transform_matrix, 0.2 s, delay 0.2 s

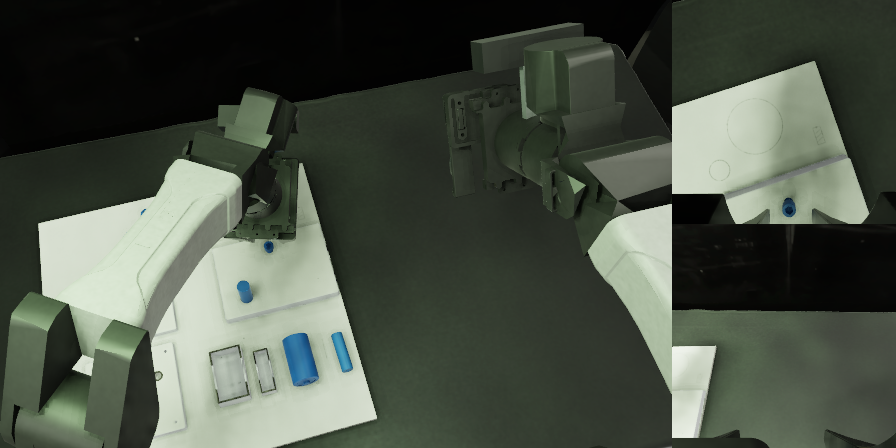R 340 -254 227, 75 0 -66, -1 -100 -1, 74. L 401 -6 58, 37 -13 -92, -30 -95 1, 36. Camera -2 -2 819, 46 -11 -88, -25 -97 -1
right matrix: 0.663 -0.009 0.748 0.340 -0.012 -1.000 -0.001 -0.254 0.748 -0.008 -0.663 0.227; gripper: 0.074
left matrix: 0.882 -0.297 0.365 0.401 -0.269 -0.955 -0.126 -0.006 0.386 0.013 -0.922 0.058; gripper: 0.036

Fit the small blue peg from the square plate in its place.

right matrix: 0.665 -0.009 0.747 0.340 -0.013 -1.000 -0.001 -0.254 0.747 -0.009 -0.665 0.227
left matrix: 0.897 -0.297 0.327 0.398 -0.280 -0.955 -0.099 -0.003 0.342 -0.003 -0.940 0.037
